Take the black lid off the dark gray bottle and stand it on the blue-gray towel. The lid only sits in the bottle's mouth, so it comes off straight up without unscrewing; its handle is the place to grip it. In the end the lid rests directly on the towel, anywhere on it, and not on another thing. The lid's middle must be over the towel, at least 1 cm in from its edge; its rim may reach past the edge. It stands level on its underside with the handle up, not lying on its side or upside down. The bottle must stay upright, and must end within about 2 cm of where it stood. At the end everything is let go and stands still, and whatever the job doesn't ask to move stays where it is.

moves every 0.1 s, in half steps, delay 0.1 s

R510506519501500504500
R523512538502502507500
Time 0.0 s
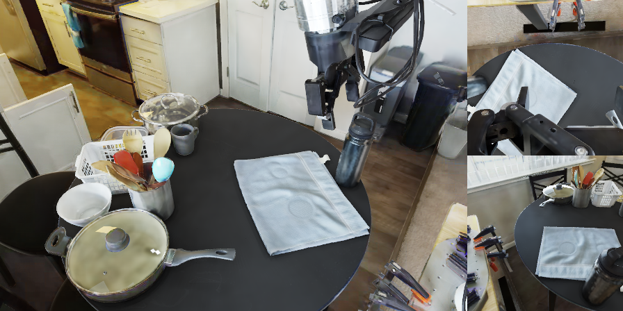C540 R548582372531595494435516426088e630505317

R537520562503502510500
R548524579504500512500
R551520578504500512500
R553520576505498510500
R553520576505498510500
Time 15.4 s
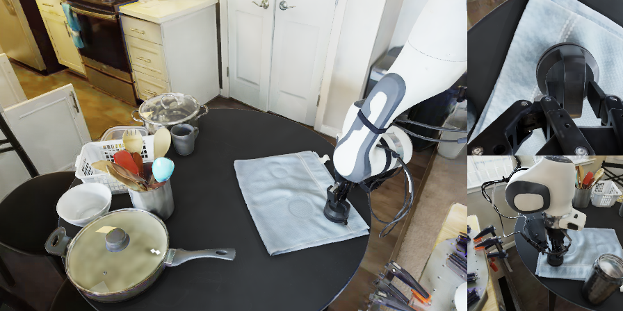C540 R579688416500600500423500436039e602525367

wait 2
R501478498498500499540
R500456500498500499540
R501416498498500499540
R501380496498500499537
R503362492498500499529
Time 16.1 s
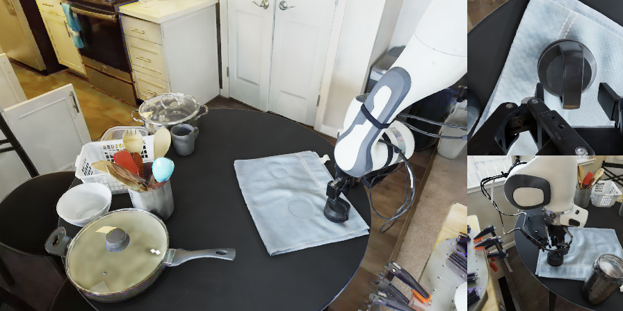C540 R578683417500600501423500436064e604522363

R502358488498500499520
R505396487499500497512
R507440486
R509478486
R508500490498502495500
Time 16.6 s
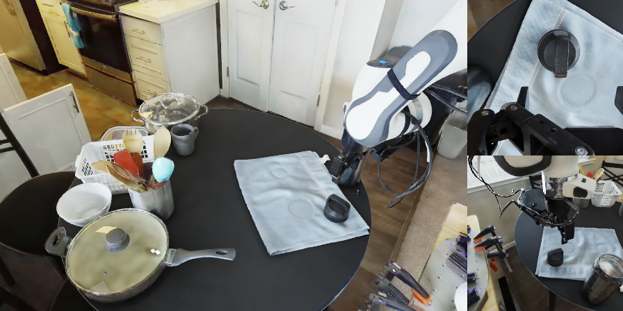C540 R578662417498600501424499435088e614511349

R506508494498502495500
R505506498498502495500
R502504501
R499504502
R498502506
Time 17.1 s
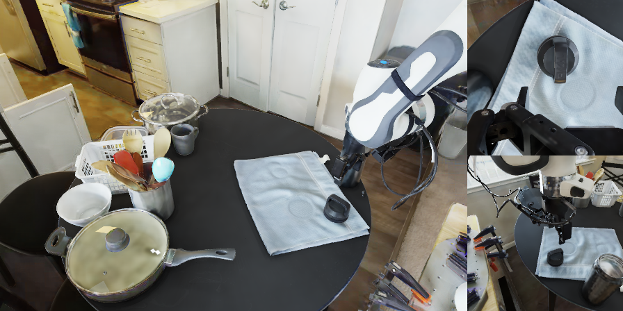C540 R579663415499600500423499436088e614511348

R498502506
R497502508
R497502508
R498504506
R499504504
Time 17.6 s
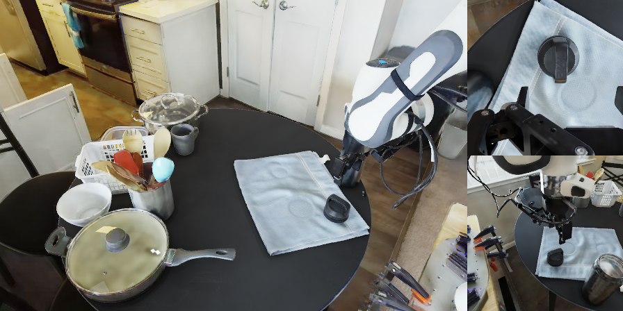C540 R579663415500600500423500436088e614511348

hold
hold
hold
hold
hold
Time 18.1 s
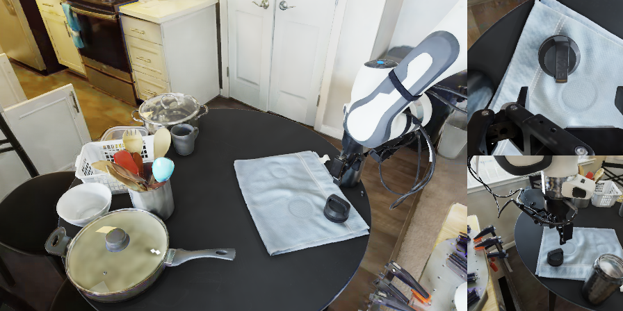C540 R579663416500600499423500436088e614511348

hold
hold
hold
hold
hold
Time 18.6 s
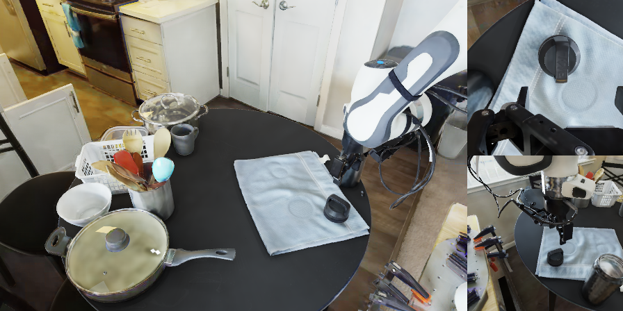C540 R579663416500600499423500436088e614511348

hold
hold
hold
hold
hold
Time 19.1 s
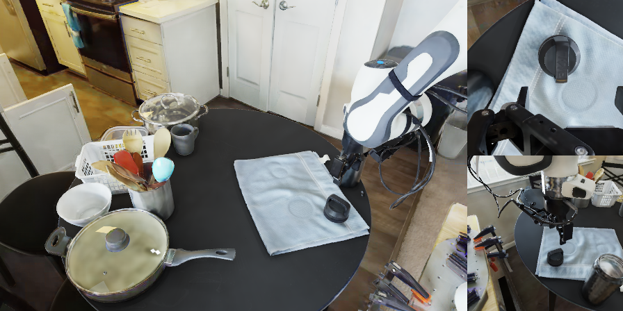C540 R579663416500600499423500436088e614511348

done
